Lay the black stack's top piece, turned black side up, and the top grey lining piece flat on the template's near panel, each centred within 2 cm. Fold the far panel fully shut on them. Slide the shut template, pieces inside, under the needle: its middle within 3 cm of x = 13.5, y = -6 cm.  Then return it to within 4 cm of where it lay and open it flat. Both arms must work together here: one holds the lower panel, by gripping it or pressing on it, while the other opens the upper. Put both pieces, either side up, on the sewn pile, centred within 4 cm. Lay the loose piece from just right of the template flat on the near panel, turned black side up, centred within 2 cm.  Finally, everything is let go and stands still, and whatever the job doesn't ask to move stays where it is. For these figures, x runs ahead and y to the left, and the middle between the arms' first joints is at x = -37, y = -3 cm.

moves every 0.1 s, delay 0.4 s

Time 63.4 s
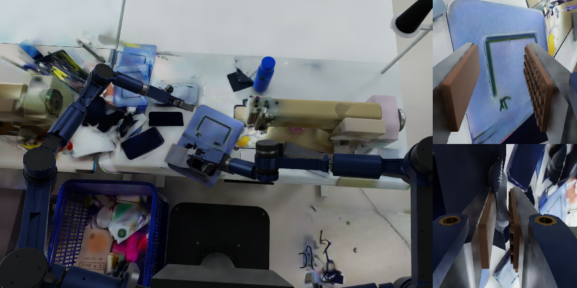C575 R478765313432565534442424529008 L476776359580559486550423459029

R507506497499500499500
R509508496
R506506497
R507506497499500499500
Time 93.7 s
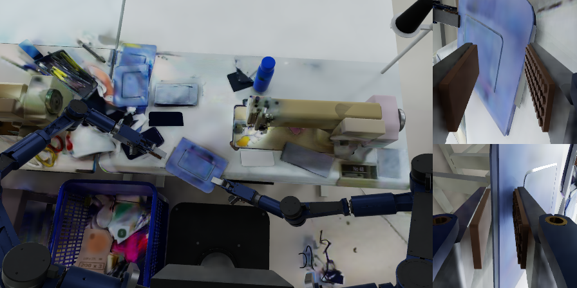C575 R499790292424550541456414524014 L451782314578550462449585508030

R510499509500504500500
R510500508500504500500
R510500508500504500500
R510500508500504500500
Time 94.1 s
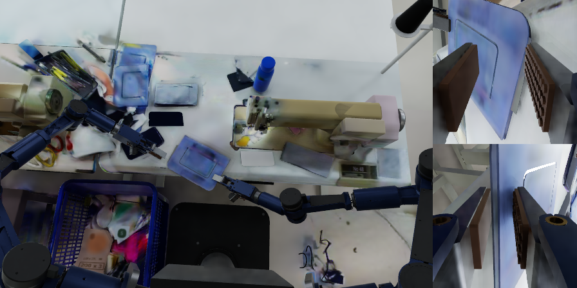C575 R500787294428556541452417528014 L451782314578550462449585508030

R510500508500503500500
R510500508500503500500
R511500509499504500500
R510500509499504500500
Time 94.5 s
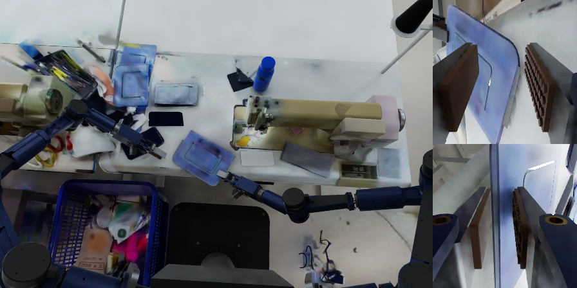C575 R505787298431556546453417530014 L451782314578550462449585508030

R510500509500504500500
R510500508500504500500
R510500508500504500500
R510500508500504500500
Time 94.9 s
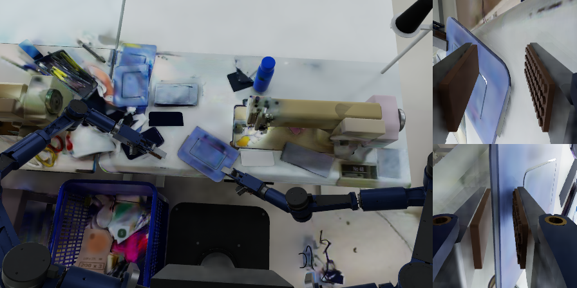C575 R509787302433556549454417532014 L451782314578550462449585508030

R511500508500504500500
R511500508500504501500
R510500509500504501500
R510500508499503500500
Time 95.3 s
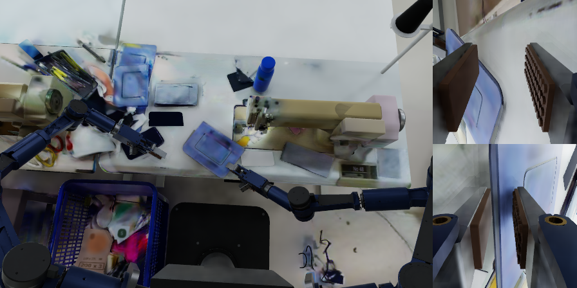C575 R513787306436556553456417535014 L451782314578550462449585508030

R509500508499503500500
R506500506
R505500504500502500500
R507500505500503500500
